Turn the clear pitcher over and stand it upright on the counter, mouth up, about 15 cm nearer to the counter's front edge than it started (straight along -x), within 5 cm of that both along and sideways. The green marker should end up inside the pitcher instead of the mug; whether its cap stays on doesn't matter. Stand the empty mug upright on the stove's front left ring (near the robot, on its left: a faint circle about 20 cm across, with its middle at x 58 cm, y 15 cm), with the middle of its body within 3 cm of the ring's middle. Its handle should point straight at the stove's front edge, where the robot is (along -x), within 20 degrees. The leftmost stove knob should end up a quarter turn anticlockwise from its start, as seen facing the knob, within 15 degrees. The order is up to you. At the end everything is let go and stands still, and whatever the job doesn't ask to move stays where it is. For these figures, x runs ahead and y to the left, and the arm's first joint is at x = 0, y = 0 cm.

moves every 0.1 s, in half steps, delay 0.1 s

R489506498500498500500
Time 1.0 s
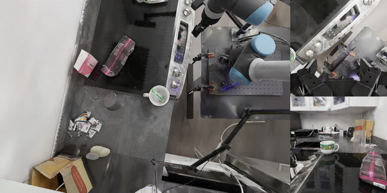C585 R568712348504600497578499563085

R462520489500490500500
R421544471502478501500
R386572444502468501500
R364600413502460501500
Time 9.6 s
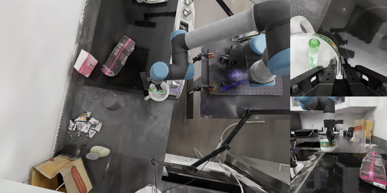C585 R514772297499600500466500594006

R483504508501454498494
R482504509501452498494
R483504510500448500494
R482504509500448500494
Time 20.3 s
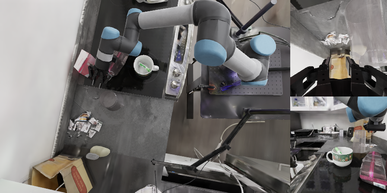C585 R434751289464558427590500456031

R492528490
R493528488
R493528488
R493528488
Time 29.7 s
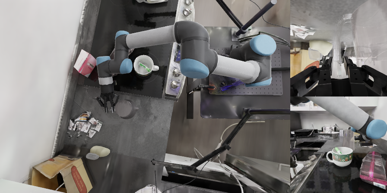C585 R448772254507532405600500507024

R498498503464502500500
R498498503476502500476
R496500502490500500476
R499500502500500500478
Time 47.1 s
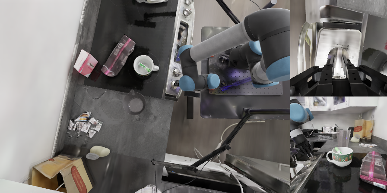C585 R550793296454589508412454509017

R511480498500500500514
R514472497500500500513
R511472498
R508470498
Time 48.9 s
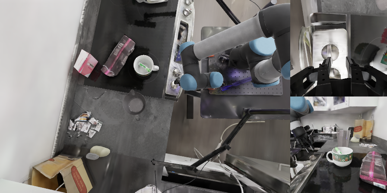C585 R549781296456589509414455523031

R459488511484542499500
R455486513483546500500
R451484515481550499500
R448484516481554499500
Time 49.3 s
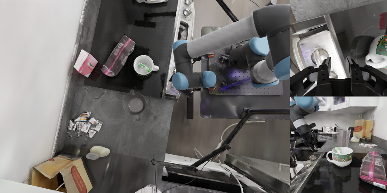C585 R541778298458590511424458550031

R447482517478558500500
R446482519480560501500
R447480522480562501500
R445480523480562501500
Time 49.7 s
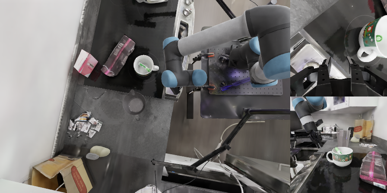C585 R531774301462592514448466579031

R447478525479564503500
R449478526481564504500
R449478526482564502500
R450478527483564503500
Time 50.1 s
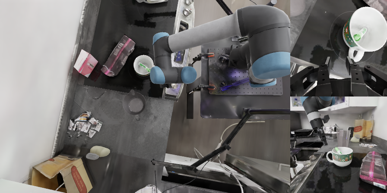C585 R521769305467593517484477596031

R453478526483564503500
R458480527485562504500
R460480526486558503500
R465482527488554504500
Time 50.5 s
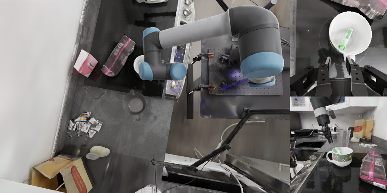C585 R513764310471594519524488596031

R469482525488552504500
R472484524489548505500
R474486521491544503500
R477490520493538503500
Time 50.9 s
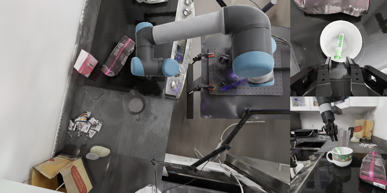C585 R507760314475595521554496584031

R482492517494532501500
R485494514494524501500
R490496510497518501500
R493500507497512501500
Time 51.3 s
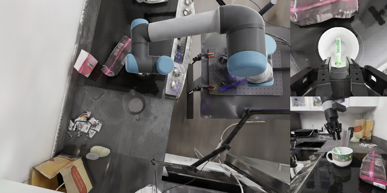C585 R504758316478595522568499574031

R498504503500506500500
R499506502
R499506502
R500504500
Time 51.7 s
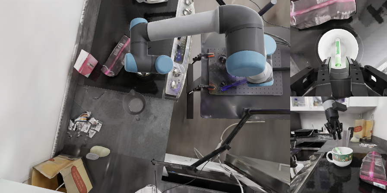C585 R503758317478595522571500570031

R500504500
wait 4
R500512500
R500524500500498500500
R500532500
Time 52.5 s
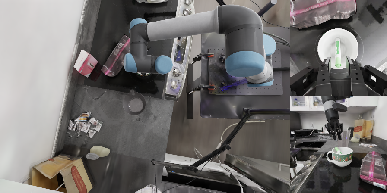C585 R503759317478595522571500570031

R501532498500496500500
R501532498
R501534498498496499500
R500534500
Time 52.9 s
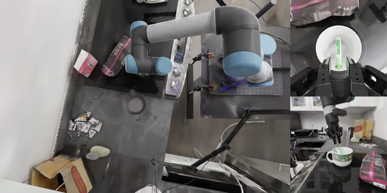C585 R503765317478595522570500571031

R500534500
R500534500500498500500
R500534500
R502534501
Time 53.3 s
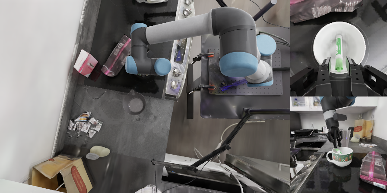C585 R503771317478595521569500572031

R502532501
R502524501
R500514500
R500504500
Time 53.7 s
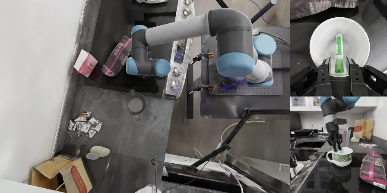C585 R503775317478595521569500573031

hold
R500500500500500500469
R500500500500500500469
R500500500500500500470
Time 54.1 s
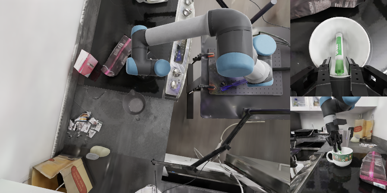C585 R503776317478595521569500573023

R500500500500500500484
R500500500500500500484
R500500500500500500484
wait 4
R500490500500504500490
R498480499500508500490
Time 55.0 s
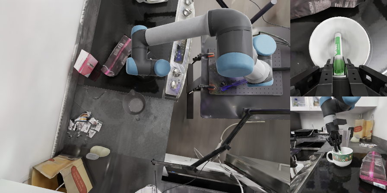C585 R503776317478595521569500572016

R495470497500518500490
R493468496502526501490
R492468494502536501490
R490470493500538500490
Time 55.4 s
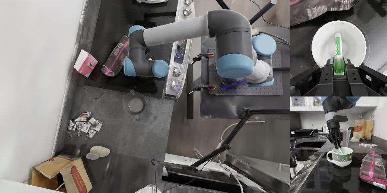C585 R502771317481595524577500563016

R490470493500540500490
R490470493500538500490
R491470496502538501490
R489470495500538500490
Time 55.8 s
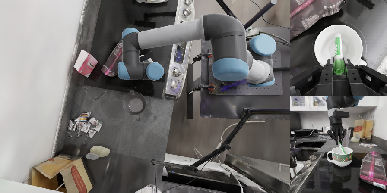C585 R501766316486595527589500545016

R491470496500540500490
R489470495500540500490
R489472498500540500490
R488472497500538500490
